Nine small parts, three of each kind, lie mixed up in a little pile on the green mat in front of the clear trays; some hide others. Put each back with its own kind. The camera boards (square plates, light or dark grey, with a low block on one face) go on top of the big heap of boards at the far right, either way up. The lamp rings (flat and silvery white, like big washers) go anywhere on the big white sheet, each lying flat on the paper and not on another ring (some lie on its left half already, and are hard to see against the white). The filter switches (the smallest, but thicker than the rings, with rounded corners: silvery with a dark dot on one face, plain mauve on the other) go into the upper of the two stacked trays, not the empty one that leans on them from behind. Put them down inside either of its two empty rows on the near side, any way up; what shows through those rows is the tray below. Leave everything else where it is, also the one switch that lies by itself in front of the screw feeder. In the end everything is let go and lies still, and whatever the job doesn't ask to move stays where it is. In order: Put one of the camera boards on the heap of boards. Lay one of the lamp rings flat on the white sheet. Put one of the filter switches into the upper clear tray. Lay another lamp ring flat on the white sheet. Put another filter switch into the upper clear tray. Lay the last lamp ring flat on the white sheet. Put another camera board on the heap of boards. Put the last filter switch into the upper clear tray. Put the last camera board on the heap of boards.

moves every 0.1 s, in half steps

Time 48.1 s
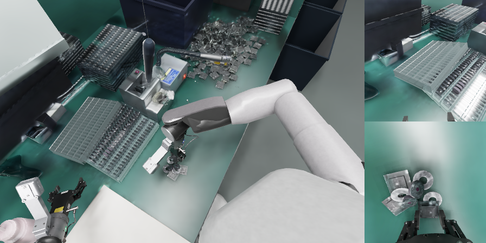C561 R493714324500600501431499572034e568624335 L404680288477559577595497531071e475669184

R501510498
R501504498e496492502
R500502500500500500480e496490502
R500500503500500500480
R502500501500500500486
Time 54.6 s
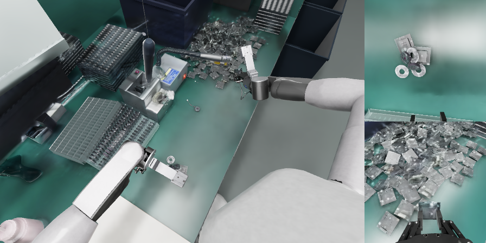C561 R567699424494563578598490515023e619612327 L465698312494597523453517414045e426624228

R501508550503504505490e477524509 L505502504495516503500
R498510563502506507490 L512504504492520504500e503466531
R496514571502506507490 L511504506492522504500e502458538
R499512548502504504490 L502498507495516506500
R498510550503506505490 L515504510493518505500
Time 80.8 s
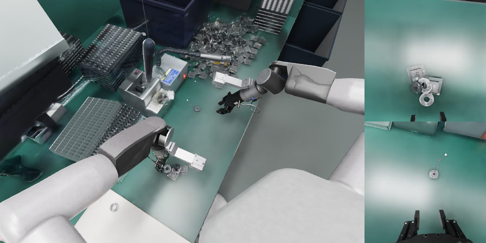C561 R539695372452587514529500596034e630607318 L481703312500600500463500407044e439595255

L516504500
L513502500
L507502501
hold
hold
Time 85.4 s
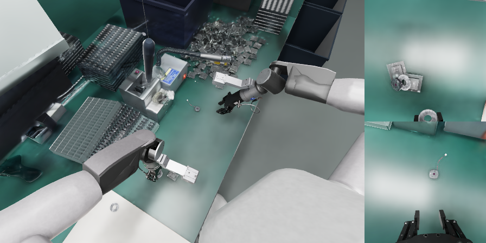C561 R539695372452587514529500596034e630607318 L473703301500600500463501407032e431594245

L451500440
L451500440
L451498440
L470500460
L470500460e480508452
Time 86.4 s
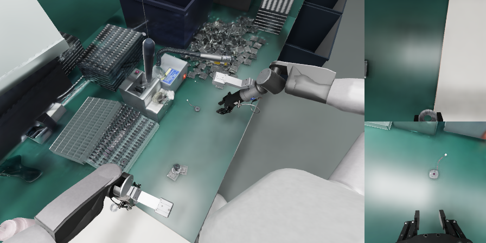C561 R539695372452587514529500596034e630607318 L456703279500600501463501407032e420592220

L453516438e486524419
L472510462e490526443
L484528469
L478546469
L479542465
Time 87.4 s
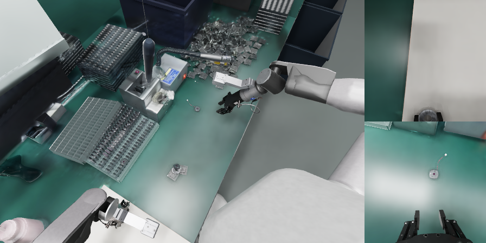C561 R539695372452587514529500596034e630607318 L445714266500600501464501407034e417601205

L501506498499500502513
L501502498499500502509
L503502497
L501502498
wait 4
L500474500
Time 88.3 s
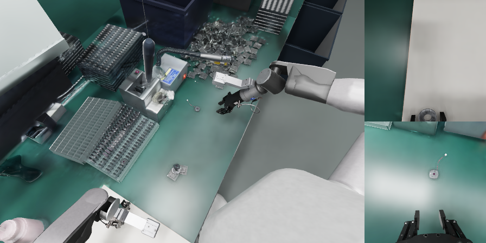C561 R539695372452587514529500596034e630607318 L445714266500600500464499407044e417601205

L500446500
L512436520500492497491e500486487
L525442536500484497491e500490513
L538464552498476496494
L546482558495472496500
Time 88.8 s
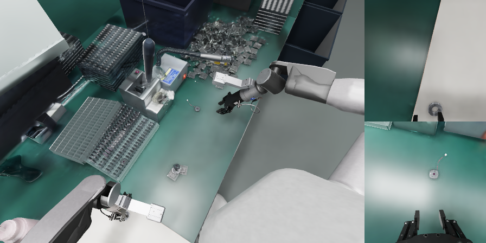C561 R539695372452587514529500596034e630607318 L450703270502600497475498403036e417599207

L533492545497480497500
L535494542494480498500
L542494550493472496500
L536494545497480497500
L534494543494480498500e516494560
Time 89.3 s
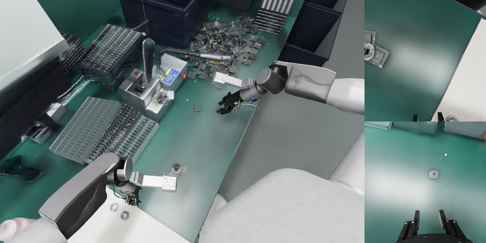C561 R539695372452587514529500596034e630607318 L460702282507599492498492400036e420601223

L542492550491472498500e521494572
L530492545494482501500
L533492545496480499500
L542494550491472498500
L535494542494480498500
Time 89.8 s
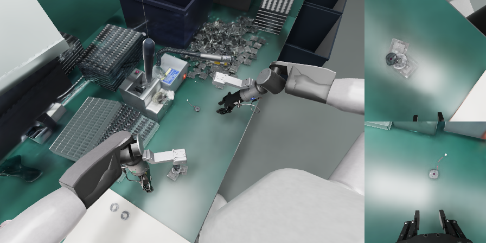C561 R539695372452587514529500596034e630607318 L470700293510599486519485403036e425602237

L535494542494478498500e526498550
L542492550490468500500e534500559
L541494554489468501500
L540496549488468498500
L542502547490472500500
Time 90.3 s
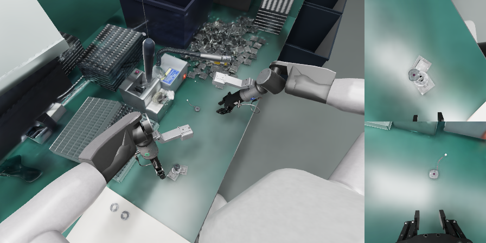C561 R539695372452587514529500596034e630607318 L479699304516597480544475414036e434604250

L542504547494480501500
L538504542494486501500e544496547
L529502534494488501500e540488540
L514500527497492503500
L512502520499492502500
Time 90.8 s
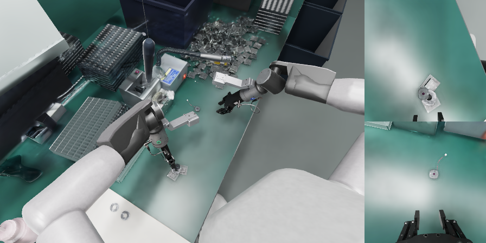C561 R539695372452587514529500596034e630607318 L487700312518596478554472421036e443605259

L512504517497492500500
L513502516497492500500e522492518
L513500513497494500500e520488516
L504502511499496502500
L507502511499494502500
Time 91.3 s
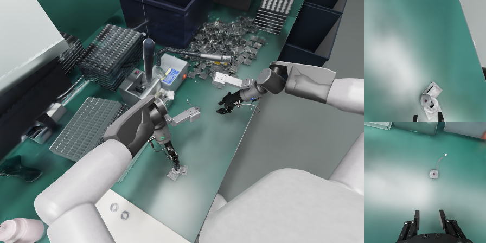C561 R539695372452587514529500596034e630607318 L489701315519595477558470424036e447605262

L508502509497494500500
L510500510
L505500507e509490508
Le505490504
L496498502
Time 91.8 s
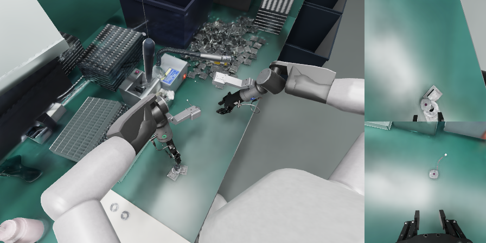C561 R539695372452587514529500596034e630607318 L491701316520595476560469426036e449605264

hold
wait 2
L499522494498502499500
L500542487497504497500
L505552481494504498500
L508546484
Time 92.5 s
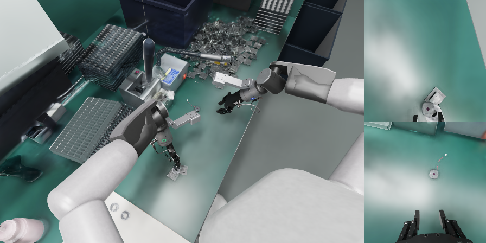C561 R539695372452587514529500596034e630607318 L491708314520594474558467425036e450608264

L507534488
L505524491
L504516495
L504514495
L503510497
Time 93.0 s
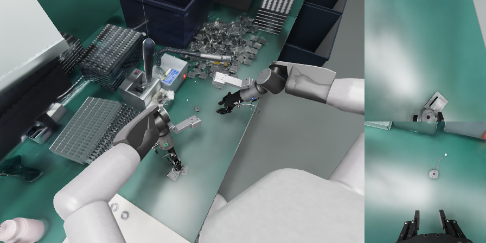C561 R539695372452587514529500596034e630607318 L492713312520594473558467425036e451612264

L501504498
L500502500501502498479
L502500501501502498479
L500500500500500500486
L500500500500500500491
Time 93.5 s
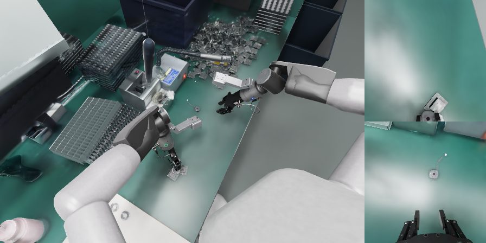C561 R539695372452587514529500596034e630607318 L492714312520594474557467425024e451612264

L500500500500500500491
L500500500500500500491
L499488502
L496476505
L495462506
L496454507
L498448506
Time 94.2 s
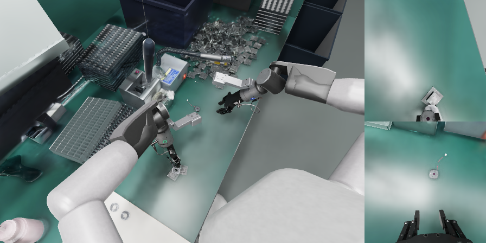C561 R539695372452587514529500596034e630607318 L491706313520594473557467425024e450607264

L498446506
L499464504
L499486504
hold
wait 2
L490494502504508498490
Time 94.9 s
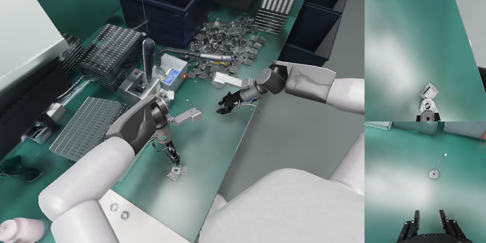C561 R539695372452587514529500596034e630607318 L491701314520594474556467424024e448603264

L478490505507516498490
L460486508510524500490
L453484510513530500490
L447484511516532500490
L447486511514532501490
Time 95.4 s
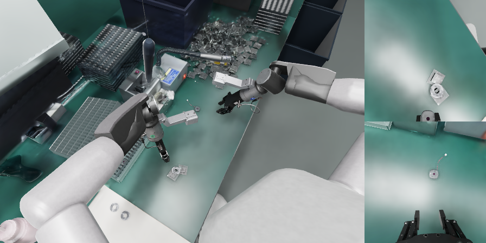C561 R539695372452587514529500596034e630607318 L481698316515597480535476409024e445598261

L448488509513534503490
L450488511512534502490
L450490508512532502490
L448492509513532503490
L448492509513534503490e492474488
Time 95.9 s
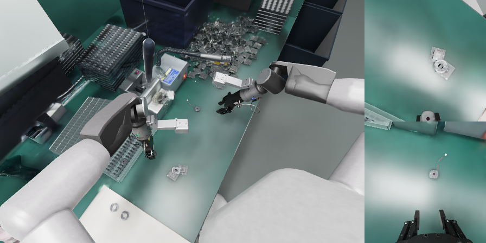C561 R539695372452587514529500596034e630607318 L469695319509599488505487401024e441593257

L447494511510534503490e495474491
L443496510511534506490
L443498513511532506490
L446500510509532505490
L450500511509530505490
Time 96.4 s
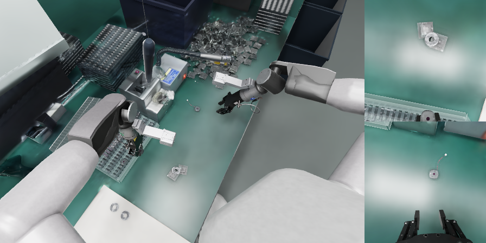C561 R539695372452587514529500596034e630607318 L456695322502600495474496403024e439590255

L467500506506518502490
L472502506505516504490
L471502507505518504490
L472502506505516504490
L476502504503512503490
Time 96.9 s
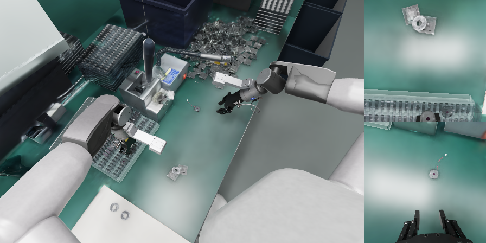C561 R539695372452587514529500596034e630607318 L449695324499600499460499408024e438590254

L486502501502508501490
L487502503502506501490
L487502503502508501490e492512494
L485502503503508503490e491512492
L489502504503508500490
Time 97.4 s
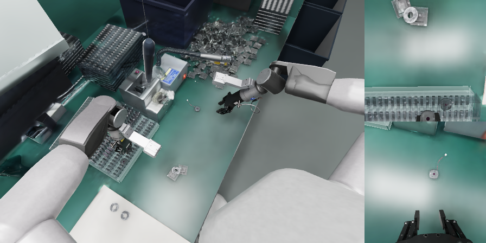C561 R539695372452587514529500596034e630607318 L445695324497600501453500412024e437591253

L492502504502508501490
L495502503
hold
hold
hold
L501510498
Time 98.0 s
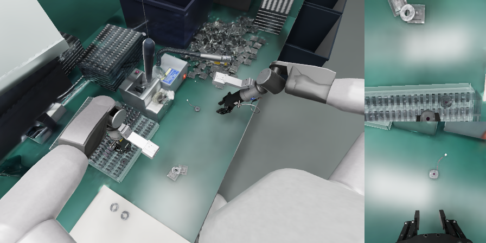C561 R539695372452587514529500596034e630607318 L444696325497600502451500413024e437591253

L501518498
L501522498
L500520500
L500518500
L500518500e496522499
